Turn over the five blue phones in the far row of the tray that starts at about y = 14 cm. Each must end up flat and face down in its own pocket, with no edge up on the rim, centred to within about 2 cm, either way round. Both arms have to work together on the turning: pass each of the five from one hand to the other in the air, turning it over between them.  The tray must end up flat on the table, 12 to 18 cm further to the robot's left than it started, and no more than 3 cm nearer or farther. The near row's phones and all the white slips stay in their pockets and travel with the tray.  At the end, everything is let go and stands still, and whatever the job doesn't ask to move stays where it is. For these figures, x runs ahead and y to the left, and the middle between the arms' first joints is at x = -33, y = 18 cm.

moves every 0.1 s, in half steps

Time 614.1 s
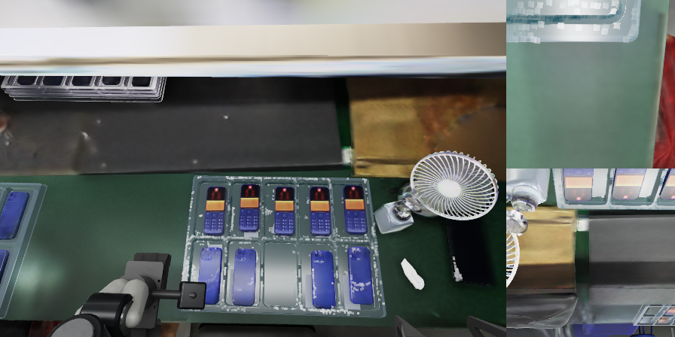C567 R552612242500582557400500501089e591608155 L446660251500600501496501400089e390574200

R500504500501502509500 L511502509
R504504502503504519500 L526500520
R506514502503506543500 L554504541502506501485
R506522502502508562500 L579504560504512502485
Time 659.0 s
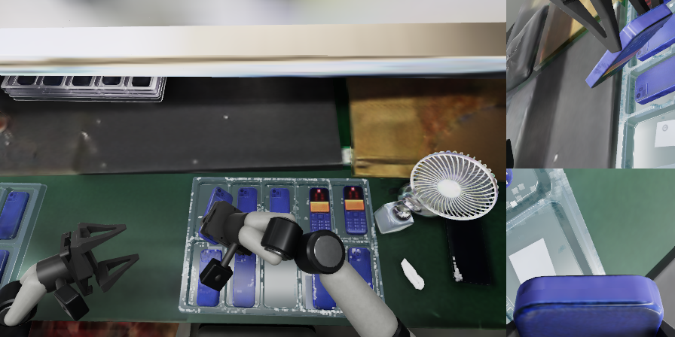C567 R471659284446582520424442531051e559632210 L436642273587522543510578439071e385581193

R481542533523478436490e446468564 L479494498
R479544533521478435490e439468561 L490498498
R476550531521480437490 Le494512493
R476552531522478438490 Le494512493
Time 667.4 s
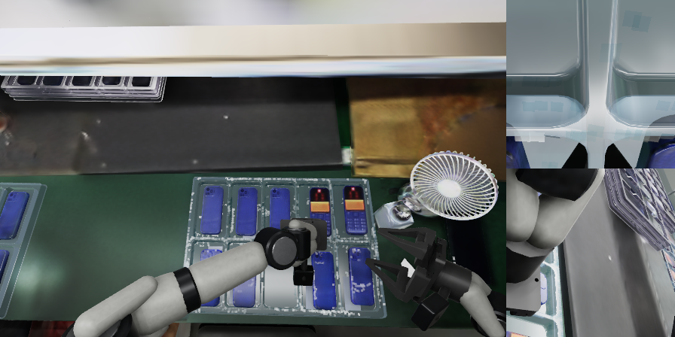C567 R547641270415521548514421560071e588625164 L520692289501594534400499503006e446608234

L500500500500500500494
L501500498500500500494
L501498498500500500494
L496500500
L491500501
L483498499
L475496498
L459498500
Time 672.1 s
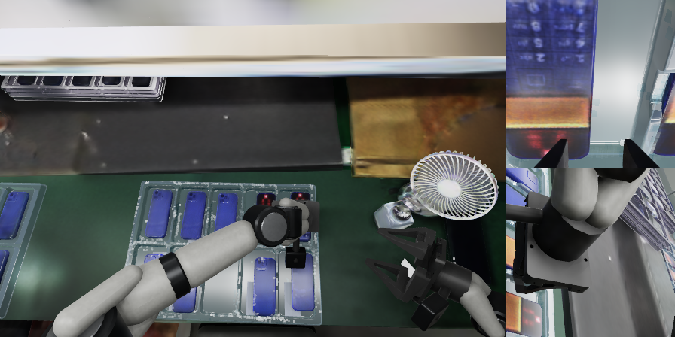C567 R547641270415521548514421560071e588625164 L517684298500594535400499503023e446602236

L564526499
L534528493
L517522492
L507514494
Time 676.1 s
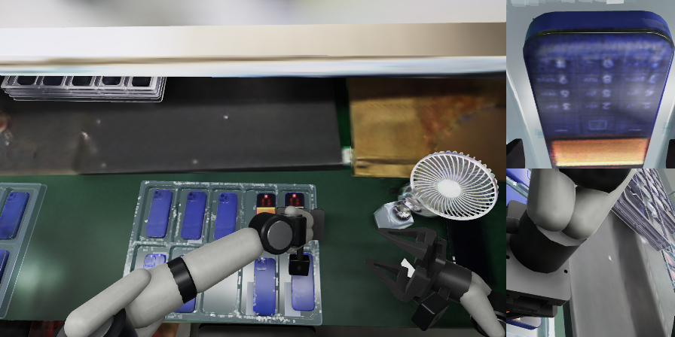C567 R547641270415521547514421560071e588625164 L518687294502594533400500506061e447604236

hold
hold
L499502506
L499504513
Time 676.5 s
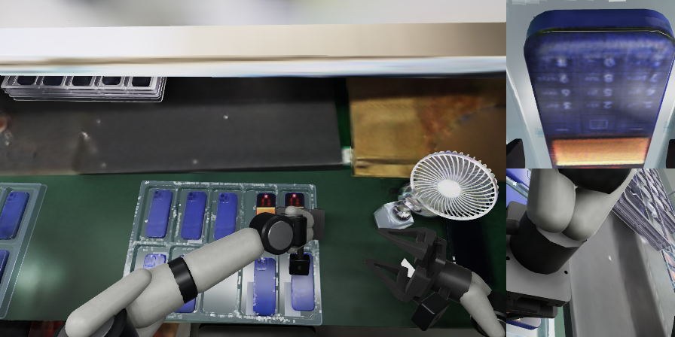C567 R547641270415521547514421560071e588625164 L518687295501594534400499506061e447604236

L500506515
L503508514
L504514506
L503518499
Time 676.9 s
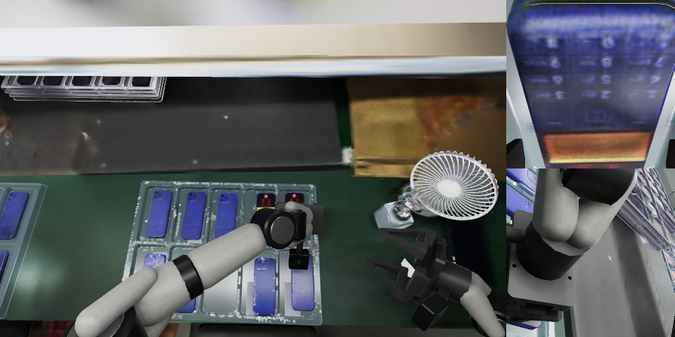C567 R547641270415521547514421560071e588625164 L518689297501594535400499505061e450604236

L502516494
L502512496
L501506498
L501504498498500499494
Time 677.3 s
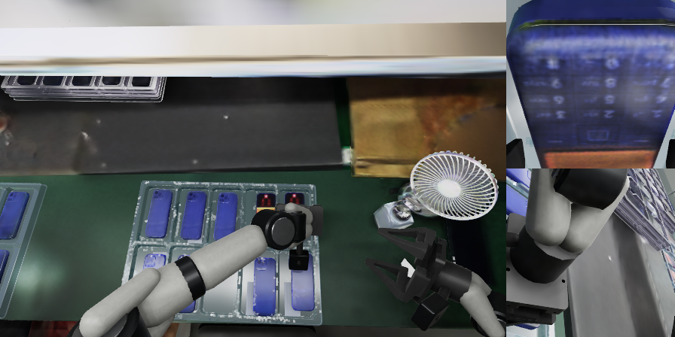C567 R547641270415521547514421560071e588625164 L518691297501594535400499505060e451605236

L501506498498500499494
L501508498
L501508498
L501506498
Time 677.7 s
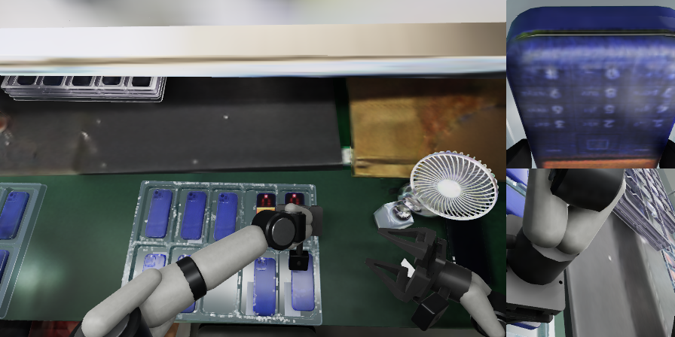C567 R547641270415521547514421560071e588625164 L518692297501594534400499505055e451606236

L501506498
L501504498498500499487
L501504498498500499487
L500502500499500497491
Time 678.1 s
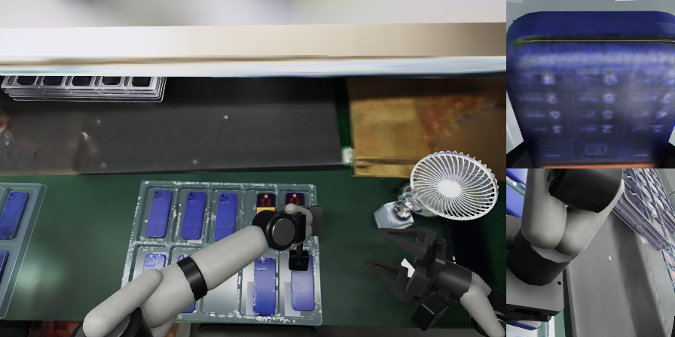C567 R547641270415521547514421560071e588625164 L519692297501594534400499505051e451606235

L500502500499500497491
L500502500500500500491
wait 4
L496490498
L496476498
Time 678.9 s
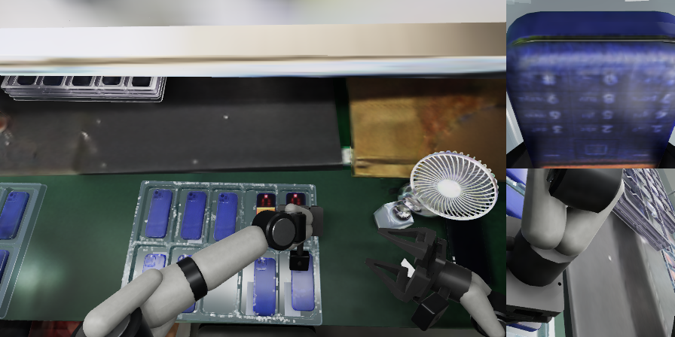C567 R547641270415521547514421560071e588625164 L519691296502594534400500505051e450606236

L493442495498498495490
L484416497499498493490
L469408496491488475490
L461414494484480456490
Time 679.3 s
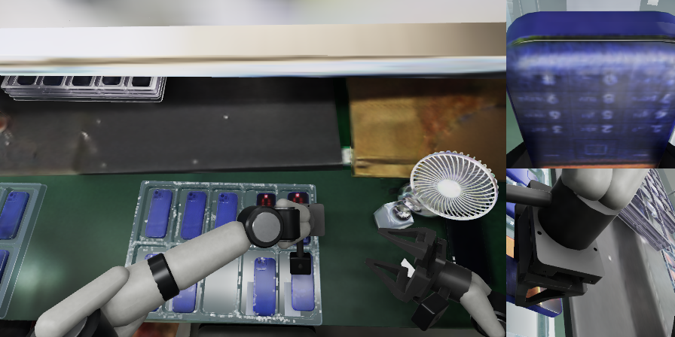C567 R547641270415521547514421560071e588625164 L519679293511595529401510504051e441602236

R494500499 L452432495480476446490
R485500500 L454448491480474446490
R467500501500496500500 L462456482477476442490
R454502502499494502500 L467460475475478441490
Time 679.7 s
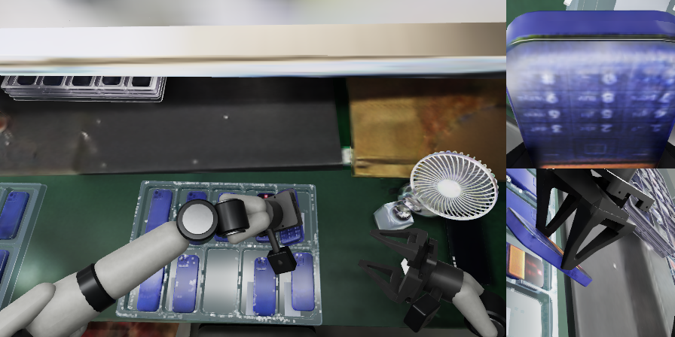C567 R542642270413522545511421561071e587625164 L511665290549585519417552481051e419602229

R433500504499492502500 L463460480476476444490
R423494508502490501500 L466460477476478444490
R414492507502488501500 L469462476477478442490
R415490509502490501500 L470466474477478442490
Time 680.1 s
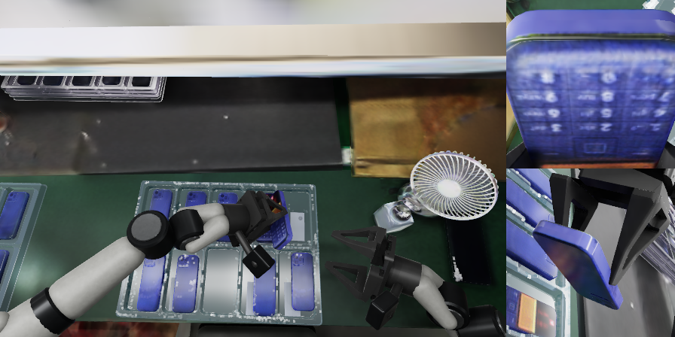C567 R526643269410522537506422562071e586627168 L505656287577562517449575459051e407606220

R415488509504490502500 L473470471475480441490
R418488508504490502500 L476470475476480440490
R431488509504492502500 L480472476479480447490
R441488510504492500500 L484474476482484455490
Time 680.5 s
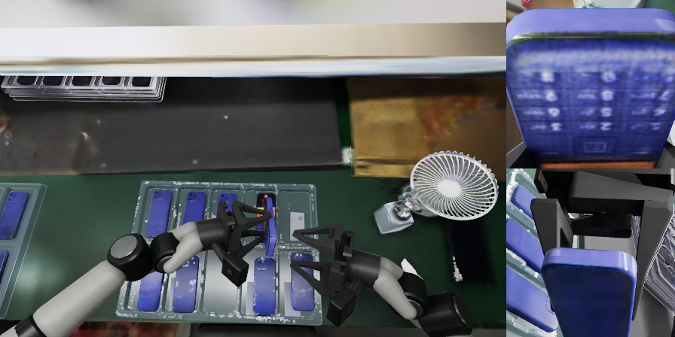C567 R510642270407521530502421562071e583630173 L501651282592531522487580442051e401610211

R462492508 L490476478489490469490
R476494505 L492480483493494482490
R489498504 L498482490498498490490
R495498502 L502486496
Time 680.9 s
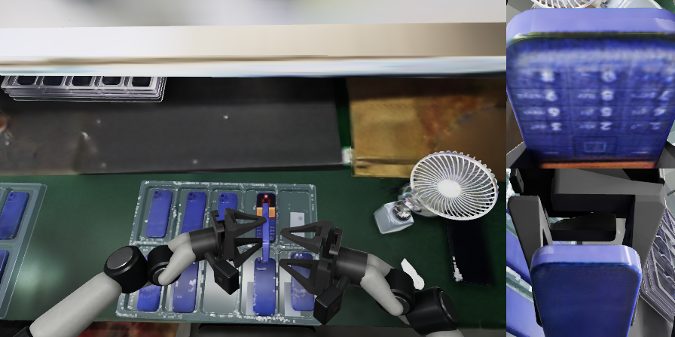C567 R506642270407521529501421561071e582632175 L499650280594522525498578438051e399612208

R498498504 L503490497
L503490499
L503490499
L503490499
L501490498
L500494500
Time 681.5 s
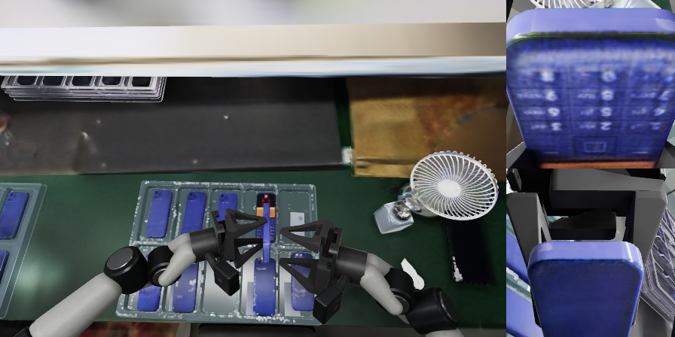C567 R505641271407521530502421561071e582632175 L500649279595521524498579438051e399612208

hold
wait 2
R494504504498498499500
R491506507
R481508514
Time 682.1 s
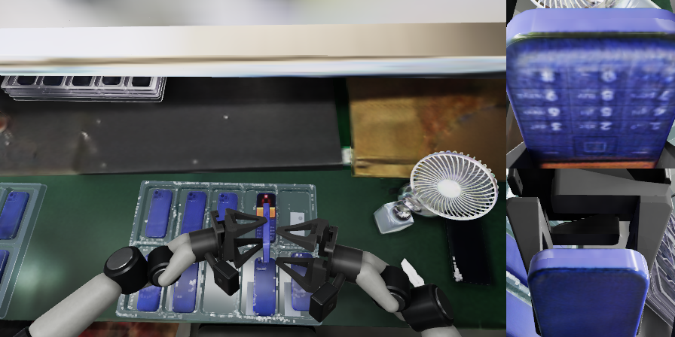C567 R504642271406521528500421561071e581632177 L500648279595521524499579438051e398612208

R471510516
R472506510
R484500506
R494500504500500500471
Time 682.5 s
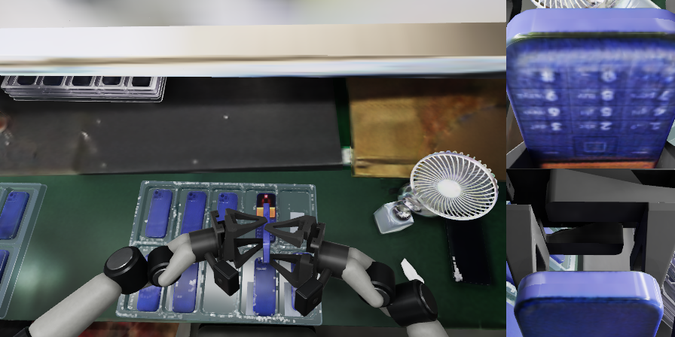C567 R499643273407522529501421561065e578635179 L500648279595521524499579438051e398612208

R497500501499500502471
R502500501500500500484
R502500501500500500492
R502500501500500500492
R502500501500500500492
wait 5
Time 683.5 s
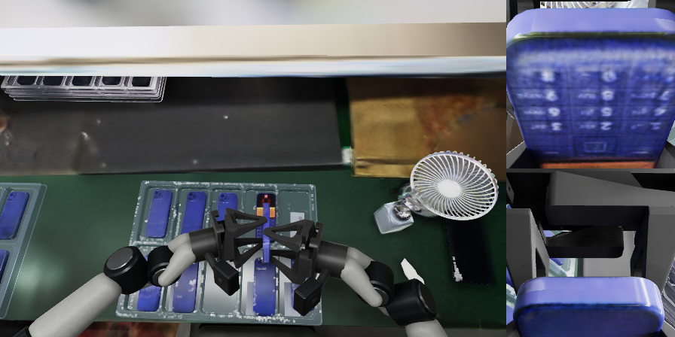C567 R498643273407522528500421561051e578635179 L500648279595521525499579438051e398612208

L500500500499500502522
L500500500499500502521
L500502500500500500515
L496508500
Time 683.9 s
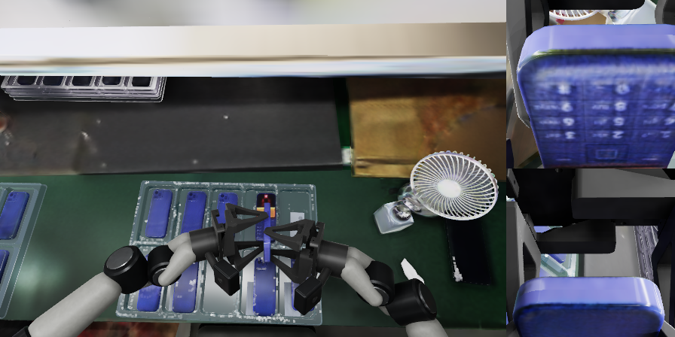C567 R499643273407522528500421562051e578635179 L500647279595520524499579439071e398611208

L498506499
L498506499
L498504499
L489504500
L481504498
R502502505502498496490 L463496491
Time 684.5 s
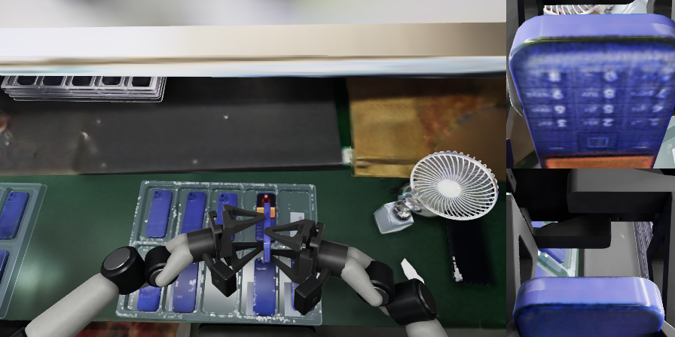C567 R499643273407522528500421562051e578635179 L499648279595521524498579439071e398611208

R503506512502496490490 L447488486
R510512517507492473490 L452472475
R512518518510488461490 L466462463
R518522519513486449490 L482468466
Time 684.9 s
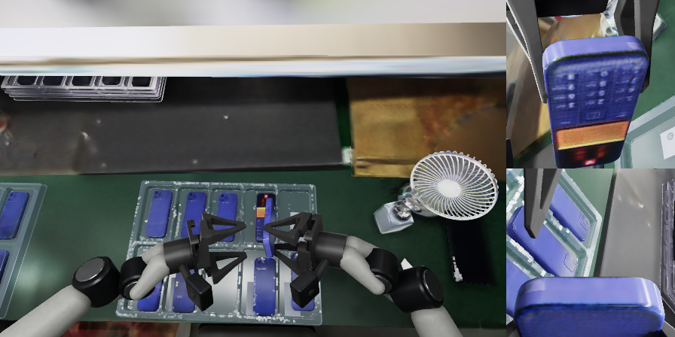C567 R500646276412540524479420557051e580631185 L489644273595521524498578438071e392603203

R524528519514484441490 L489480480
R526530520516482437490 L497486492
R527532523516482437490 L503488499
R528536521516482437490 L501492503
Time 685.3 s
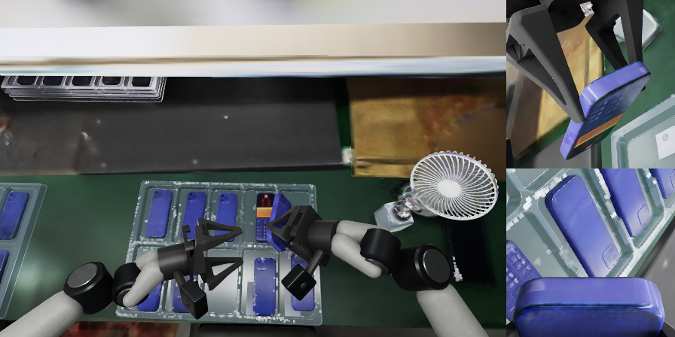C567 R505654279435574520438434543051e582624194 L488643271595522524498578438071e390600201

R529538519516482437490e488486538 L502492501
R528538521515482439490e482494536 L502492501
R524542519514484441490 L502492501
R524542519514484441490 L502494501
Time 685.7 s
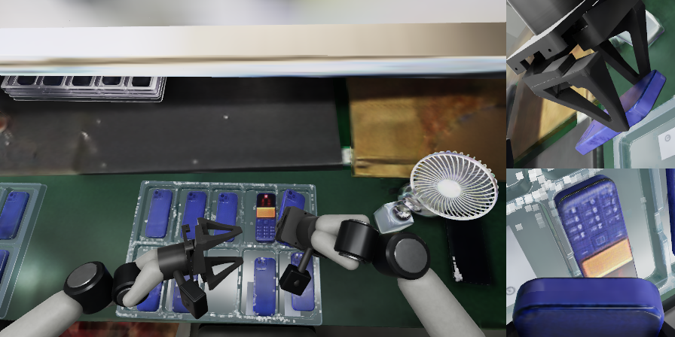C567 R511663282467592522413461530051e579622200 L488642271595521524498579438071e390600201

R524542519514482441490 L502496501
R525550522514482441490
R525556522514482441490
R520568519509488458490
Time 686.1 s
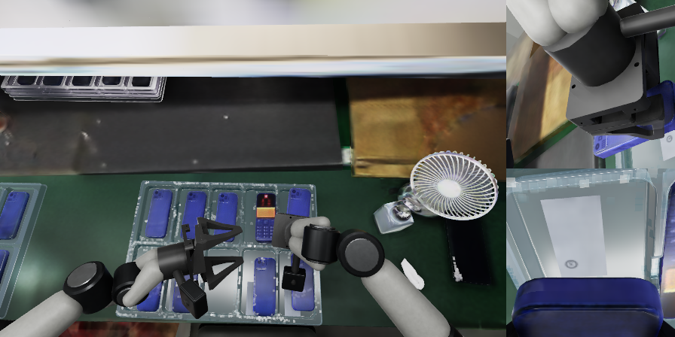C567 R517676286509595531401504515051e573622207 L488642271595521525499579438071e390600202

R515574520505492478490e475514513
R509558515501498492490e484508506
R500540504
R493514506
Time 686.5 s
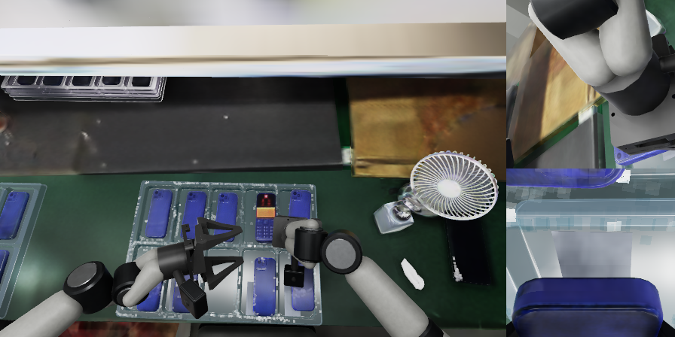C567 R519685288515593532402512513051e570624208 L488642271595521525499579438071e390600202

R495506502
R498504499
R498504499
R498504499
R498504499
hold
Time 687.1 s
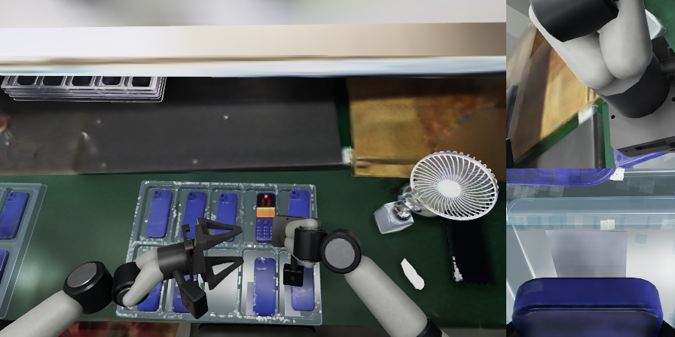C567 R519686288515593532401511513051e570625208 L488642271595521525499579438071e390600202

hold
hold
R501506498
R501510498
R499512497
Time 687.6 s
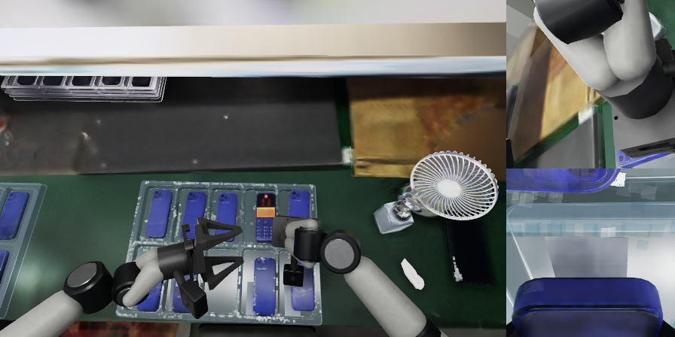C567 R519687288515593532401511513051e570625208 L488642271595521525499579438071e390600202

R499512497
R498514499
R500518500
R503518499
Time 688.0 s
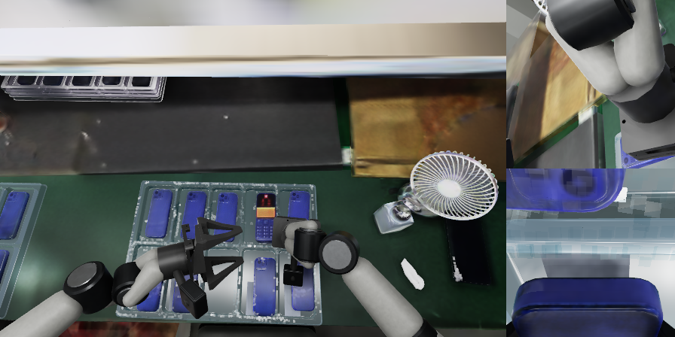C567 R520690289515593533402511513051e569626208 L488642271595521525499579438071e390600202

R508516497
R507510499
R507508499
R505508498
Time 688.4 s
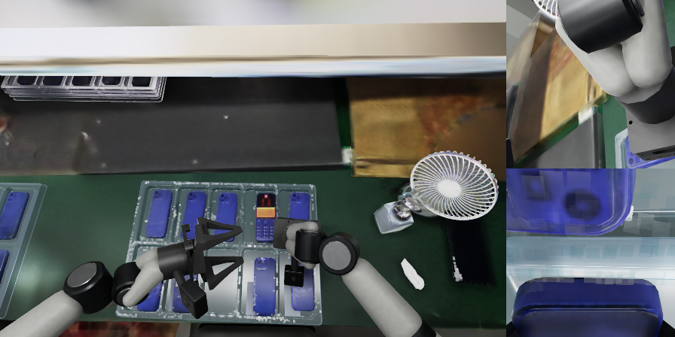C567 R520692288514593533401511513051e569627207 L488642271595521525499579438071e390600202

R503508499
R503504499500500500514
R504502500501500498506
R503502499
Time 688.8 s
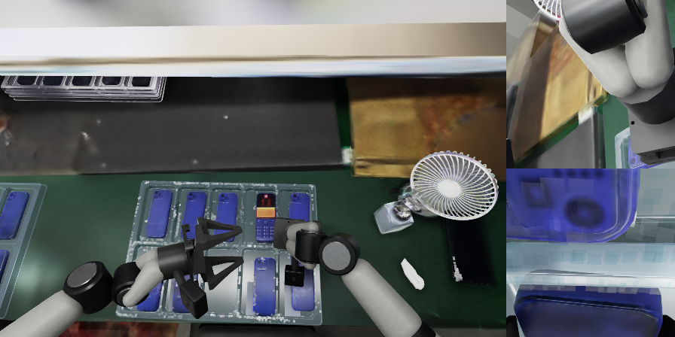C567 R520692289515593533401511513058e569627207 L488642271595521525499579438071e390600202

hold
R502502496
hold
hold
